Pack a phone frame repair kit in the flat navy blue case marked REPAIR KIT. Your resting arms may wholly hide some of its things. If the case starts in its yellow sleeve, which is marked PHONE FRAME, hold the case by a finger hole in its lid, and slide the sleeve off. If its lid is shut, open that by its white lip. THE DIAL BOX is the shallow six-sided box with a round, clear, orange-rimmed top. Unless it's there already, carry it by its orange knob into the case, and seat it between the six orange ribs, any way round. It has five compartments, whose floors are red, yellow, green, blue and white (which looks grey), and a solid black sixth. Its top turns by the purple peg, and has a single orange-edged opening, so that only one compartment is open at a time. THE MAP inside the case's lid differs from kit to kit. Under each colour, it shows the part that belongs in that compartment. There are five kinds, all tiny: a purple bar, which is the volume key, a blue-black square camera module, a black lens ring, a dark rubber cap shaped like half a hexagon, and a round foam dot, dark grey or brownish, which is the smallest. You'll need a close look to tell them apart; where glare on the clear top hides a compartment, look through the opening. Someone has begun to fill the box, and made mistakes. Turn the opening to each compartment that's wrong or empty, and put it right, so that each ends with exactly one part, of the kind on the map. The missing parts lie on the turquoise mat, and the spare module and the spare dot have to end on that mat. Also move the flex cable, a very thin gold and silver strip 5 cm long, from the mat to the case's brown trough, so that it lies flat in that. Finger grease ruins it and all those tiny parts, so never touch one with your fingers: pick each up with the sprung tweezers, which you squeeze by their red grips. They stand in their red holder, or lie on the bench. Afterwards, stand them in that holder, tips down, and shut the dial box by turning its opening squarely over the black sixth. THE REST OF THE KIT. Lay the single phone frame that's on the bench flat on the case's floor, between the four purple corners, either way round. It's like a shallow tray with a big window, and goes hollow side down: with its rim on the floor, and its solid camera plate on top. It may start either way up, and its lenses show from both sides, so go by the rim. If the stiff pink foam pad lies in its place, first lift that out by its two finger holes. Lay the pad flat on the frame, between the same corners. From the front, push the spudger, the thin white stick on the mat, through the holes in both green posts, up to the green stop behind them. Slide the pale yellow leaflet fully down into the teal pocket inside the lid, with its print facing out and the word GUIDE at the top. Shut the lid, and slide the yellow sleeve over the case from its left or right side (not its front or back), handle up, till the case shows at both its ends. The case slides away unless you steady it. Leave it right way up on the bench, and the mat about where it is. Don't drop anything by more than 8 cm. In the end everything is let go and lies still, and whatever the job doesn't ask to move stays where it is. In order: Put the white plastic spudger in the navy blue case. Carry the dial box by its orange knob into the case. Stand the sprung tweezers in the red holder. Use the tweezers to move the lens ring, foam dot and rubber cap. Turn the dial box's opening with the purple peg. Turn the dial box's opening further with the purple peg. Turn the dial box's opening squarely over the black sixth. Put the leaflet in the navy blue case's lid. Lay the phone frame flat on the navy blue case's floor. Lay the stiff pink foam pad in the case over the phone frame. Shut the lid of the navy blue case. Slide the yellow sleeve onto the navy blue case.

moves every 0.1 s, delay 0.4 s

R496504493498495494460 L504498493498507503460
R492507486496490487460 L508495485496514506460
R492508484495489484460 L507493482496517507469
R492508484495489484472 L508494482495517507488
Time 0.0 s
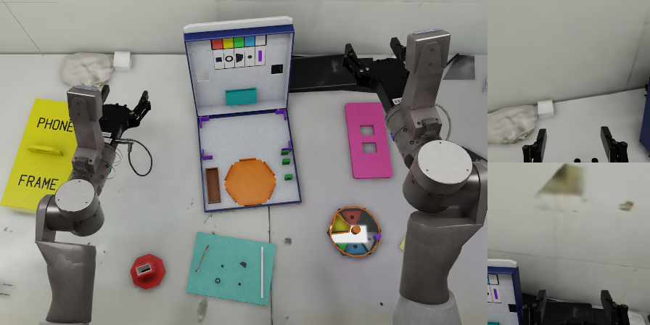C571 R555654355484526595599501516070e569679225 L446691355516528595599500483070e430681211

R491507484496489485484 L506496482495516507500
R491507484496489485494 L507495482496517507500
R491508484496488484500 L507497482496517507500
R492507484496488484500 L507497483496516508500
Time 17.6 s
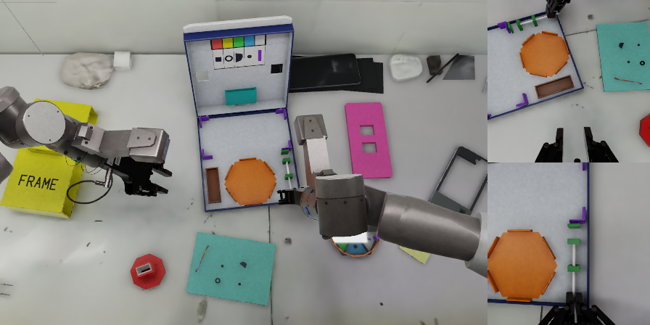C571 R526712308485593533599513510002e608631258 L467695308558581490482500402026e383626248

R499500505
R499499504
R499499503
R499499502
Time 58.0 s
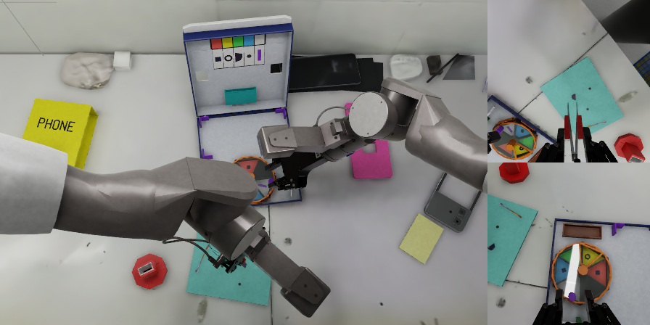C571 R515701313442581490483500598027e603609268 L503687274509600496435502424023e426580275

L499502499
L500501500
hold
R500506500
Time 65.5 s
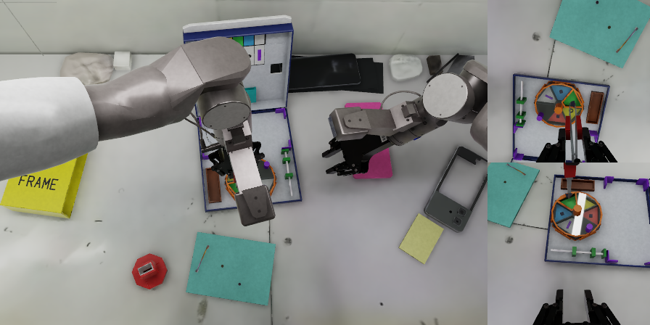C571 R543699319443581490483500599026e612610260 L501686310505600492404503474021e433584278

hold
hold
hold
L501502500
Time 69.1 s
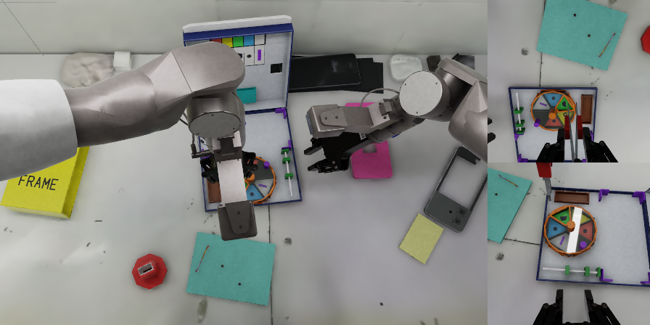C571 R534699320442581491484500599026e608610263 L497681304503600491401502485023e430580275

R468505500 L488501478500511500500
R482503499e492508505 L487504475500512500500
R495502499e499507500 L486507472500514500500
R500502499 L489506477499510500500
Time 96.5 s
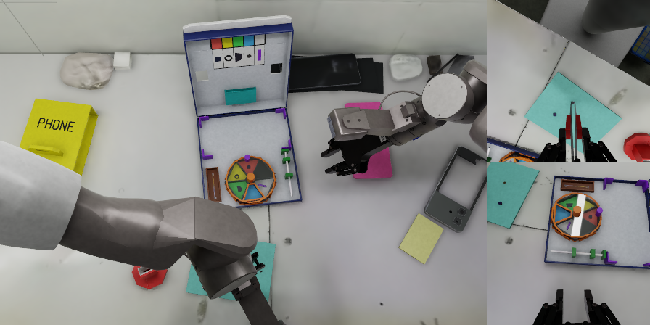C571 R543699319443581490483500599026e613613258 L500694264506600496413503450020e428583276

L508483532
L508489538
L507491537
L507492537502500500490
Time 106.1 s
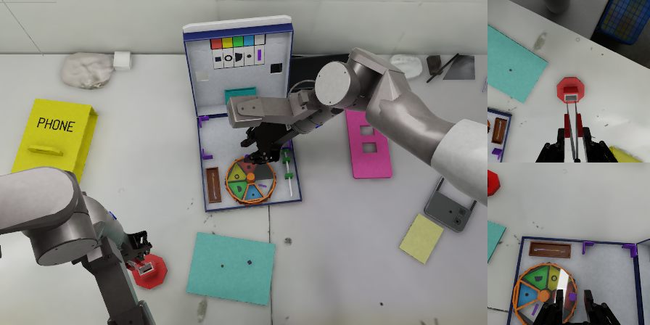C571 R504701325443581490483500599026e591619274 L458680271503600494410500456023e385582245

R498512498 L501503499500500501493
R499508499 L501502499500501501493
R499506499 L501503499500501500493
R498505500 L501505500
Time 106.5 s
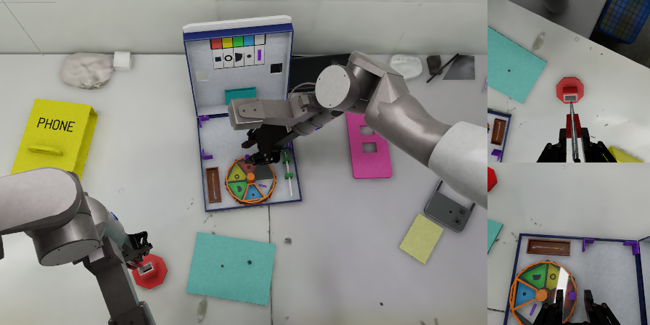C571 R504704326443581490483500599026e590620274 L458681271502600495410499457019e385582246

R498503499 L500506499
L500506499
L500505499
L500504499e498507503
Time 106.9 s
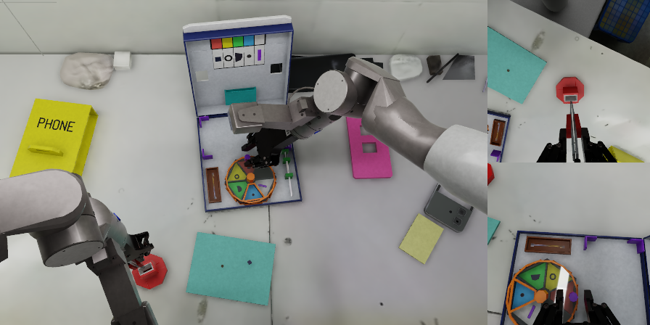C571 R504707325443581490483500599026e589621275 L458682271501600495410499457019e386582247

L500504500e498507502
L501504499
hold
hold
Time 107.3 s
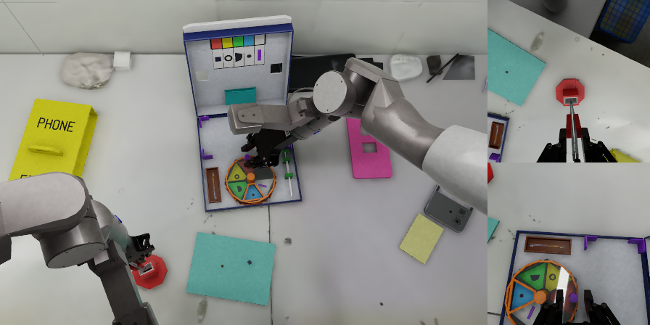C571 R504708325443581490483500599026e589622275 L458684271501600495410499457019e386583248

hold
hold
L501503501
L501505501
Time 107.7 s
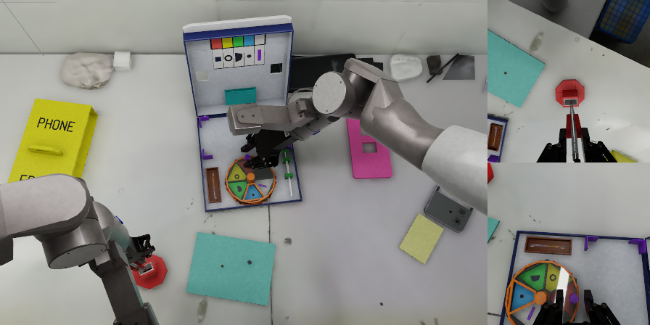C571 R504708325443581490483500599026e589622275 L458685271501600495410499457019e386585248

L500508501
L500510500
L500511499
L500512499
L500510500e498512504
L500507499e497512503
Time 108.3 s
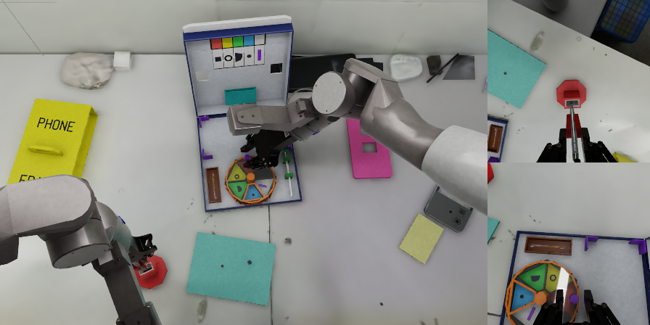C571 R504708325443581490483500599026e589622275 L458687271501600495410499457019e386585250

R500500500500500500482 L501503499499499500518
R500500500500500500482 L500501500500500500518
R500500500500500500490 L500500501500500500510
hold
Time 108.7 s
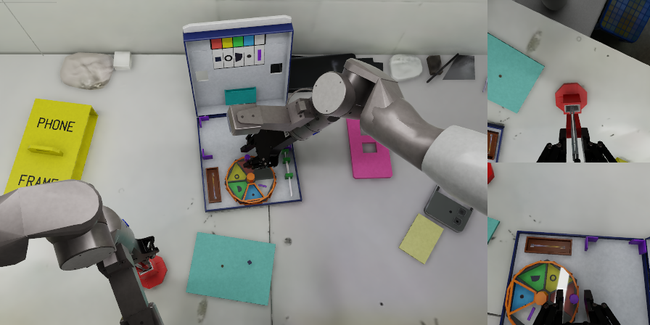C571 R504708325443581490483500599026e589622275 L458691271501600495409499457019e387588252

hold
hold
hold
R495501499 L500486499
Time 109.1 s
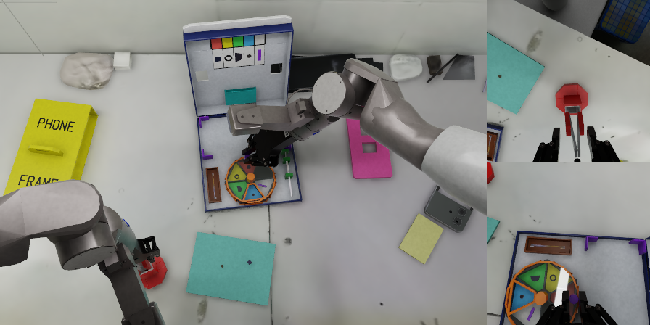C571 R504708325443581490483500599012e589622275 L458692271501600495410499457035e387589252

R490501498 L500473499
R486501494 L501466503
R484501490 L500465503
R486501486 L500479503
R488501484 L501493503
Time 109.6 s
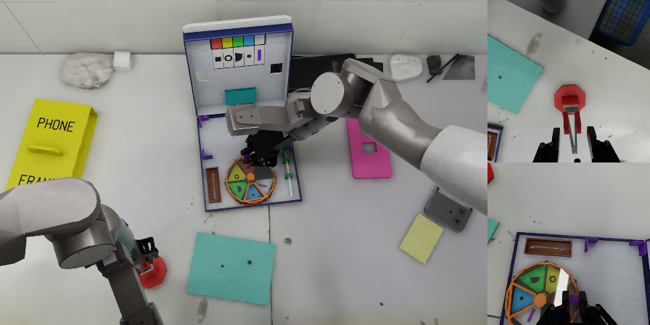C571 R502708325443581490483500599012e589622275 L458688270501600493410498457035e386588251

R493501483 Le504489499
R496501482 Le505488499
R498501488 L498500501
R501501489
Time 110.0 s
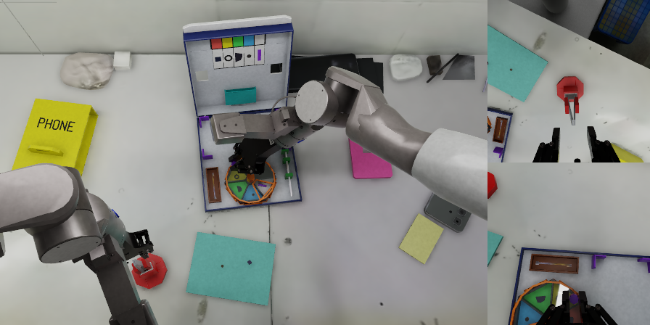C571 R496708321443582490483499599011e588622275 L458678271501600494410498457035e384585246

R503501489
R503501488
R503501492
R504501494e507505496
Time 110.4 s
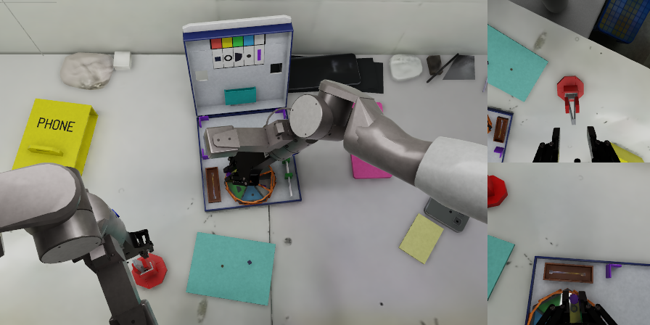C571 R494708315443581491483499598011e590622274 L458678271501600494410499457035e385583246

R504501493e507505495 Le503494499
R505501493 Le503494499
R504501494
R503501496
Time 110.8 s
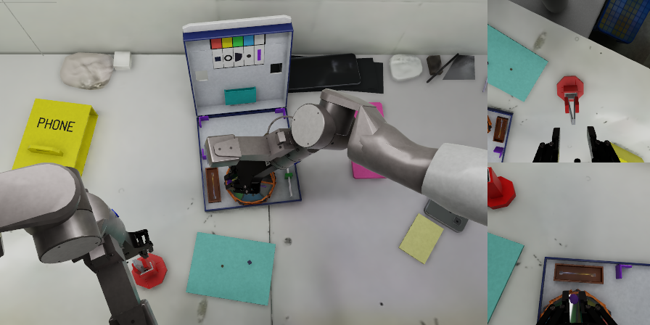C571 R495708312443581491483499599011e592622273 L458678271501600494410499457035e385582246

R503501497
R503501498
R502501499
R502501500
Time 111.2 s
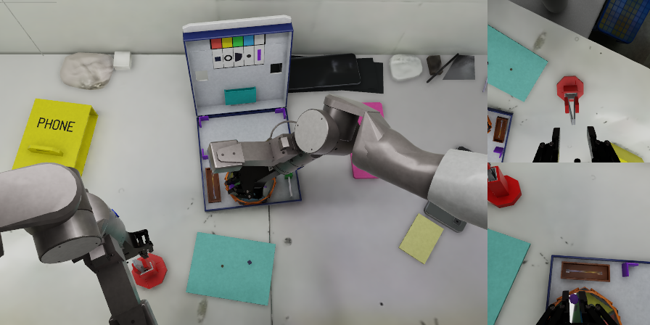C571 R496708309443581490483499599011e594623272 L458678271501600494410498457035e386581246

R502501500
R502501500
hold
hold
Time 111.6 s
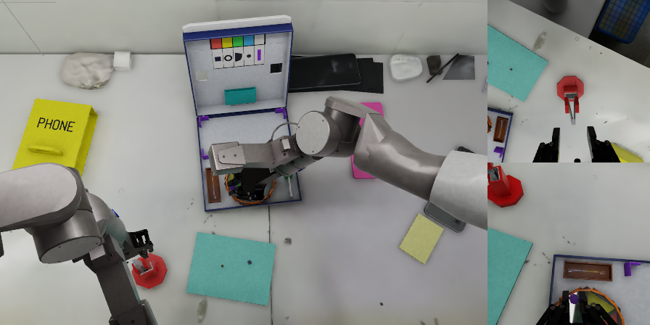C571 R496708309442581490483500599011e595623271 L458678271501600494410499457035e386581246

R501501499 L508495507502506495534
R502501499 L516490515503513489534
R502501499 L518488520504514487522
L517489520504513488505
R501500500500500500515 L517490518504513488500
R500499500500500500515 L516490517504513488500
R500496500500500500511 L515490516503513488500
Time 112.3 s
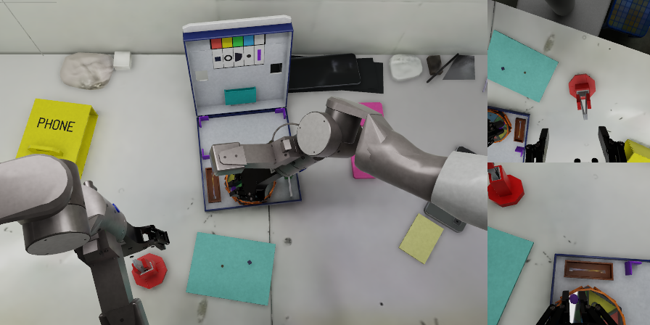C571 R497708308442581490483500599011e595623271 L463675274511599496405509469067e385582245

R499493500 L514491516503513487500e495515502
R499482500 L515491518505512488500e496516503
R498473501 L517490519506512488500
R512479499502496499540 L516490517506510489500
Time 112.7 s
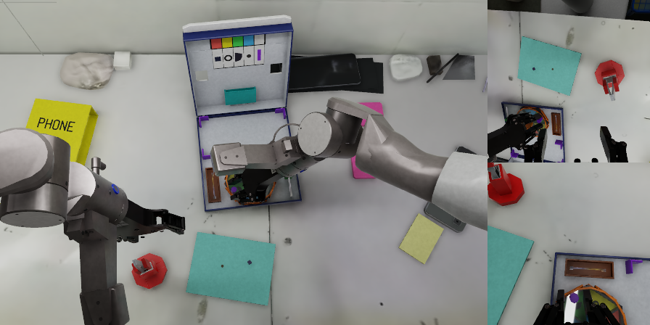C571 R497708308443581490483500599024e596623271 L470671281528596497404527491069e383585244

R527490494504493496540 L513493514505507492500
R536496493504492495531 L512494513505507493500
R522495495503494497513 L508496509504505495500
R522496497503495496500 L506496508503504495500
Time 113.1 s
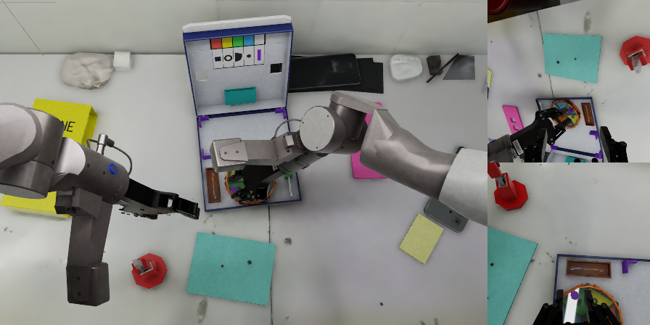C571 R498703307443582490482500598033e598620270 L477667288544590497411544512069e382590246

R529497493504493495500e515495488 L508495509505506493500
R535497493504492495500e519495485 L509495511506507492500
R521496495502495498500 L506497506503504495500
R522496495503495497500 L505497506503504495500
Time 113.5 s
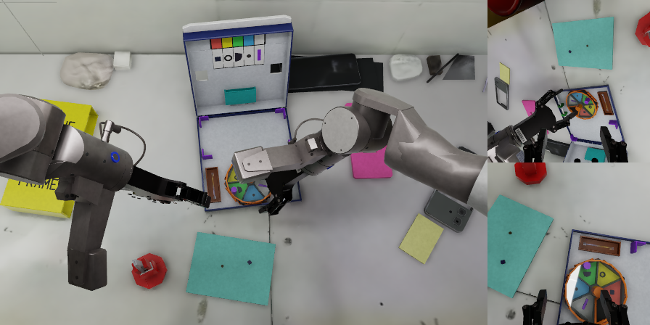C571 R509701305449585489474497597069e603616267 L481665291551586498416550522069e382592247

R530497493504492495500 L507496508505506493500
R534498493504492495500 L507497509505507493500
R522497496502495497500 L504498506503504495500
R522498495502495496500 L505498506503504495500
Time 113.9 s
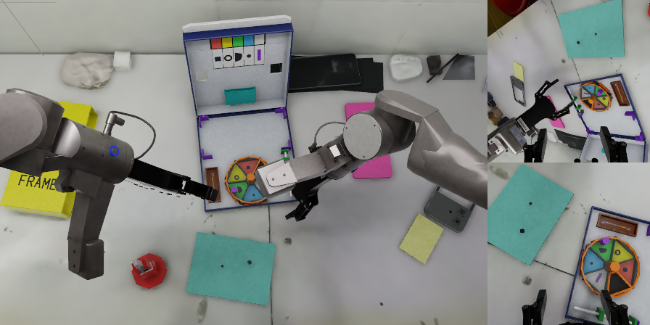C571 R522701302457589488464495593070e609614262 L485663295560580499425556534069e382596248

R529498493504493495500 L506497507505506493500
R534499492504492495500 L507497508505507492500
R522498495503495497500 L504499506503504495500
R522498495503495497500 L504499506504503495500
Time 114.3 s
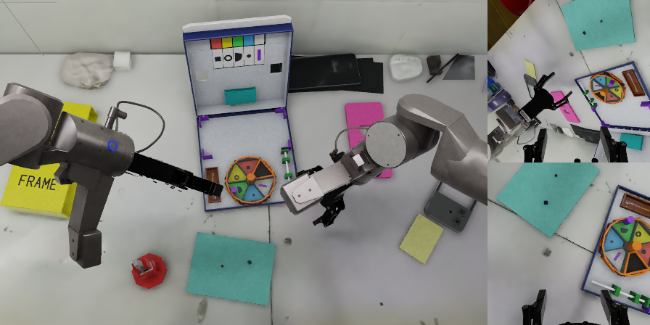C571 R533701299464593488455494589070e614611257 L488661297566575498434560544069e382599249

R530499493503492495500 L506497507508504494500
R535500492503492494500 L506497508508504493500
R521499495503495497500 L504498505505502495500
R521500495503495497500 L503499506505502495500
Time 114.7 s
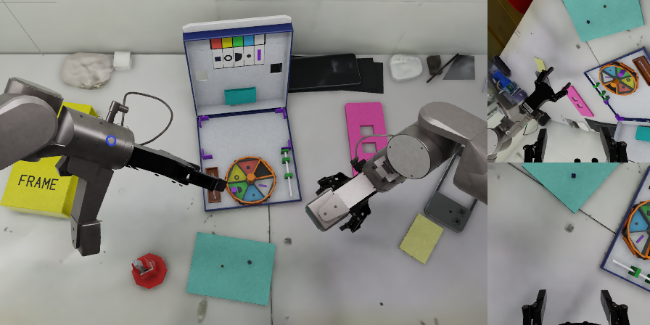C571 R545702296472595489446494584070e618609251 L490660299573569497444563554069e382602251

R529501494503493496500 L505498506508504493500
R534501492503493495500 L505499507508504492500
R522499495503495496500 L503499505505502495500
R521500495503495497500 L502500506505502495500
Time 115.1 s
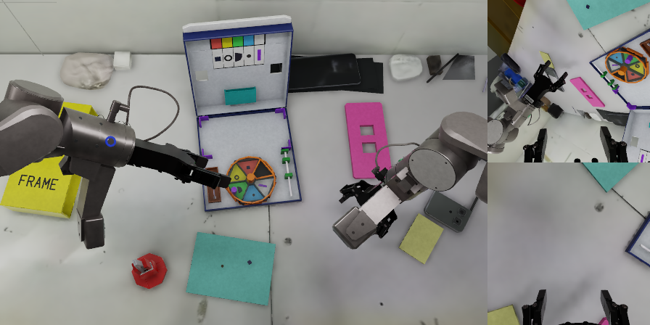C571 R557702293480597491438494578070e622608245 L492659301578562499452561563069e382605251

R529501494503492496500 L504498506508504493500
R535502492503493495500 L504500506508504493500
R521501495503496497500 L503500504505503495500
R520501494503495497500 L502501504504503495500
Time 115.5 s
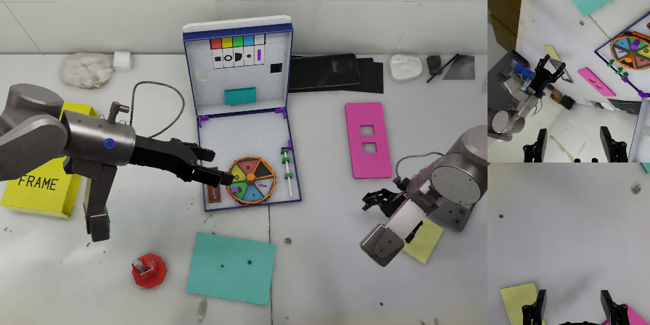C571 R569703291487599493430496572070e625608238 L494658303584555500462559571069e382607251

R524502495503493496500 L503501505506503494500
R523502495502495496500 L503502505506502495500
R518501496502496497500 L502502503504502496500
R514500496502496498500 L501501503503502497500
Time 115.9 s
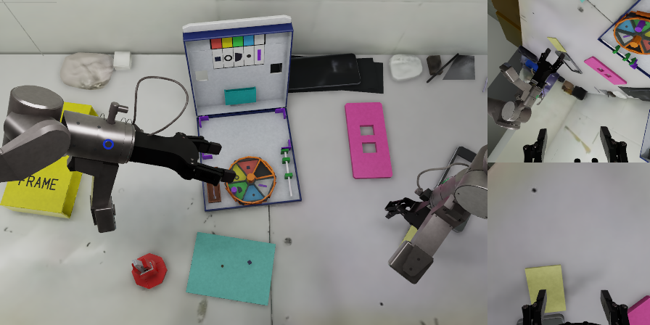C571 R580705288494600497424498565070e628609230 L496657305588547500471555579069e382609251

R508500498 L501501503
L503501504507502494500
R499498501 L504501505513504490500
R499498501 L503504505514503489500
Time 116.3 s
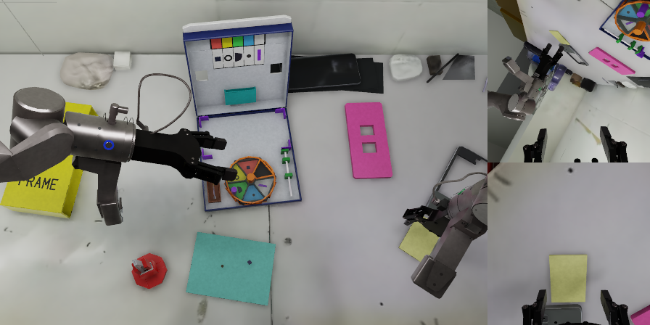C571 R589706286500600499419500559070e630610224 L497657306591541499478551584069e383611252

R499498502 L503503505514502489500
L503504503514502489500
L503503503515502488500
L502504504515502488500
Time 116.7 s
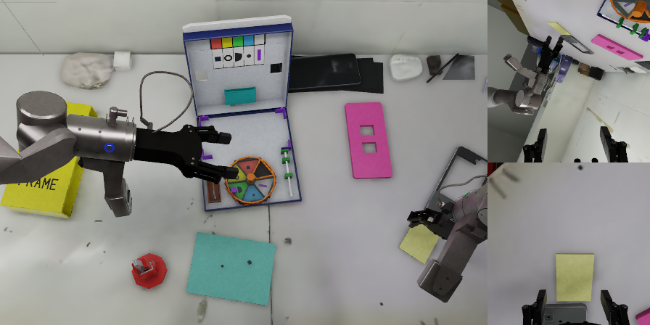C571 R591706285500600500419500558070e630610222 L499657307595531500487540591069e384613253

L502504504514502489500
L502504504514502489500
L502504504515501489500
L501504503508500494500
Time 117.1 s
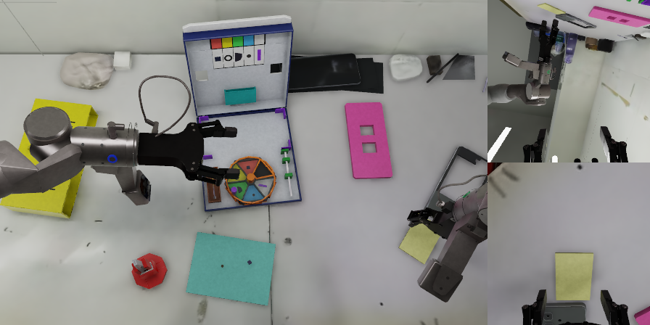C571 R591706285500600500418500558070e630610222 L500657309599515501495523597069e385618254

L500503501
hold
hold
hold
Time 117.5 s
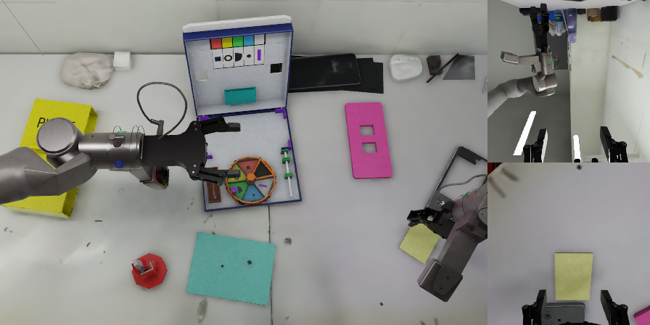C571 R591706285500600500418500558070e630610222 L501658310600498499501501600069e389625257

R499509499
R499515499
R500517497
R500514498
R500512498
R500509497
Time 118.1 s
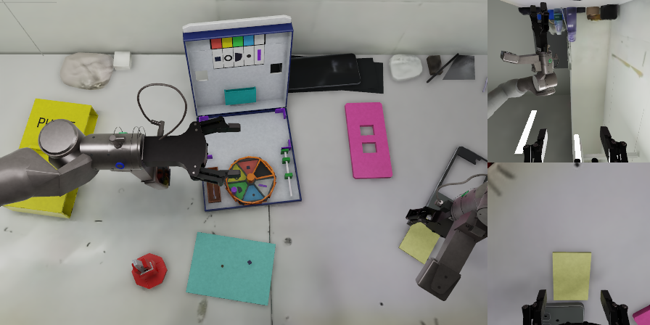C571 R590707286500600501418499558070e630610223 L501659310600497500500500600069e389625257

R501508497
R501509498
R501509498
R500508498
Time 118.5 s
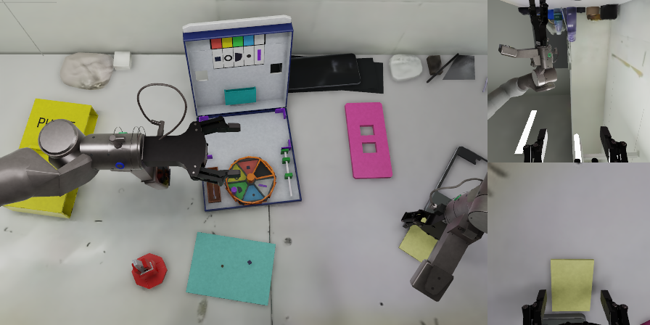C571 R590712286500600501418499558070e629610225 L501659310600497500500500600069e389625257

R500506498
R500504498500500500460
R501502499500500500460
R500502499500500500460
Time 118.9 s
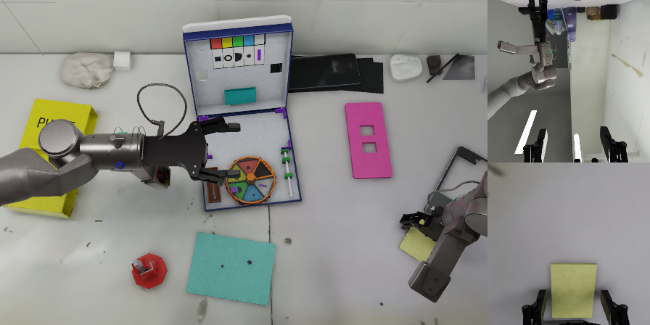C571 R590715286500600500418500558070e629610226 L501659310600497500500500600069e389625257

R500503498500500500460
R500502498500500500460
R500502498500500500460
R500503498
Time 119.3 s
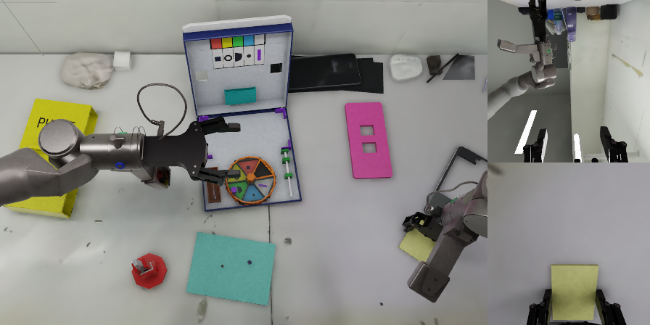C571 R590715286500600500418500558055e629610227 L501659310600497500500500600069e389625257

R500503498
R500502498
R500502498
R500502498
R500502498
R500502498
R500502498
R500502498
R500502498
R500502498
R500502498
R500502498
R500497498
R500492498
R500481499
R499472501
R484472507501500508490
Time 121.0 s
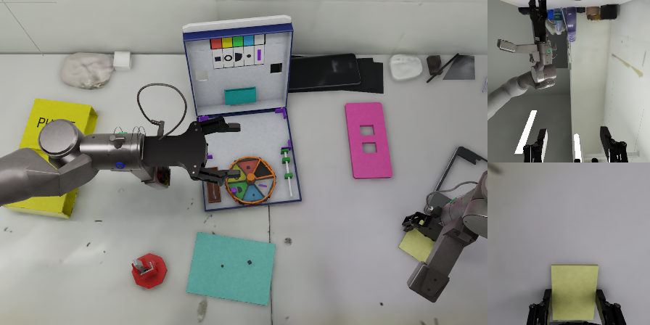C571 R590715286500600501418500557055e629610227 L501659310600497500500500600069e389625257

R470475512501499515490
R468477514501499516490
R468477514501499516490
R468477513502499517490
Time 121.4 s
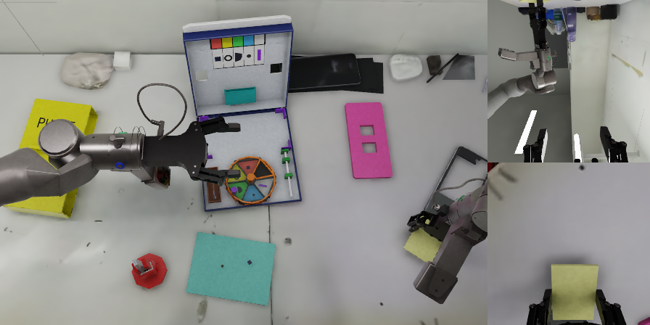C571 R589708285498600499418499557055e630610224 L501659310600497500500500600069e389625257

R468477513502499516490
R468478513501499516490
R467478513501498517490
R468478512500498516490
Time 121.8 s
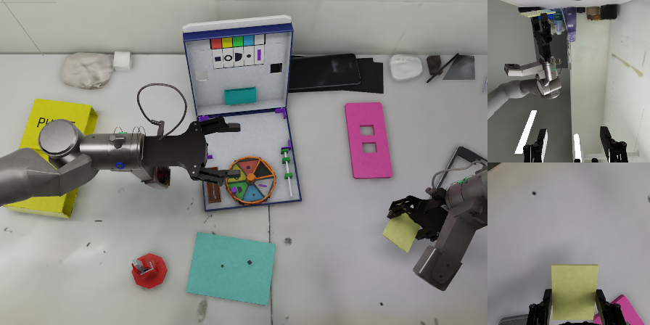C571 R575698290474596500420478556055e630609224 L501659310600497500500500600069e389625257

R468479511500498516490
R481488507500499509490
R496498501
hold
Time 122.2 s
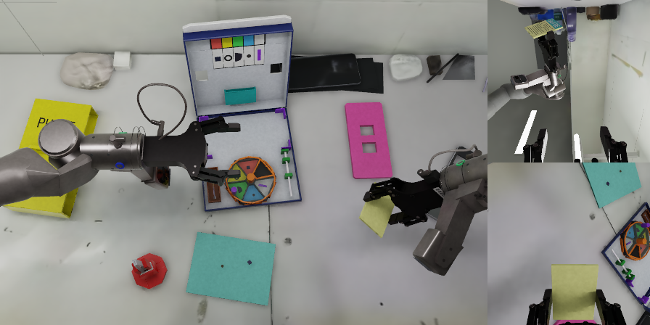C571 R562690294453588501426460554055e629609226 L501659310600497500500500600069e389625257

hold
R495498502506495501490
R490495503512489502490
R487493502514487503490
